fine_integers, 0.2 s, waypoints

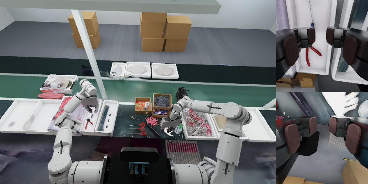R 409 -270 129, 0 0 -100, 14 -99 0, 37. L 575 473 178, 0 9 -100, 1 -100 -9, 34. Camera -80 15 1358, 62 0 -78, 3 -100 2
40893,-26980,12898,-31315,-2136,-31,3651,57475,47330,17777,-30473,-92,-8,3441

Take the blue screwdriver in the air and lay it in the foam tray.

40920,-26981,12903,-31302,-2144,-31,3650,56135,43714,21151,-30919,-86,-37,3386
